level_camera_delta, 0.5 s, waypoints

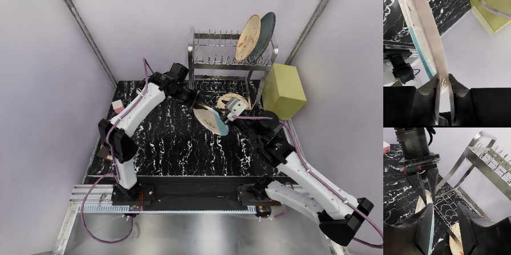R 104 494 387, -68 -3 73, 66 -47 59, 36. L 51 574 447, 65 75 14, 43 -51 75, 12. Camera 853, -1 86 51, 100 1 0

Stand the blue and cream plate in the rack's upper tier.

R500518506507500502501 L506502518483490489488
